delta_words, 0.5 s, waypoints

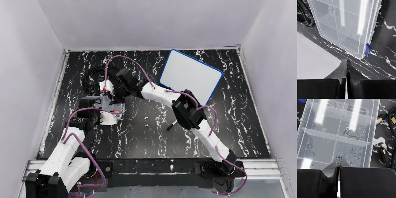R -207 894 509, -85 52 -13, -20 -9 97, 0. L -297 863 430, -5 80 60, -1 60 -80, 0. Camera 957, -1 86 51, 100 1 0

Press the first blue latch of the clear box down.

R right 13 down 27 near 4 tipnear 2 cw 1 tipright 4 L right 4 down 23 near 19 tipnear 6 tipright 2
